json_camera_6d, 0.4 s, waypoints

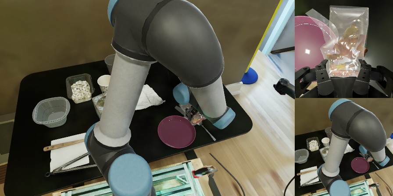R 234 88 967, -1 66 75, 86 -38 35, 53. Camera 866, 0 -66 -75
{"arm": {"position": [0.234, 0.088, 0.967], "rotation": [-0.519, -0.643, 0.563, 0.855, -0.385, 0.347], "gripper": 0.053}}

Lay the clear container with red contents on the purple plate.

{"arm": {"position": [0.157, 0.160, 0.935], "rotation": [-0.598, -0.602, 0.529, 0.801, -0.449, 0.396], "gripper": 0.013}}
